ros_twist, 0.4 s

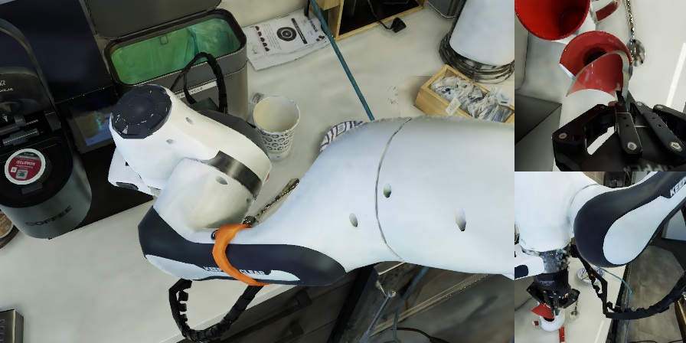R 548 266 102, 13 -15 -98, -97 -24 -9, 8. Camera 144 327 869, 49 -19 -85, -37 -93 0

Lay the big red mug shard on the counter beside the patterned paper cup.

twist: {linear: {x: 0.001, y: 0.006, z: 0.110}, angular: {x: 0.00, y: 0.00, z: 0.00}}
gripper: {position: 0.000}
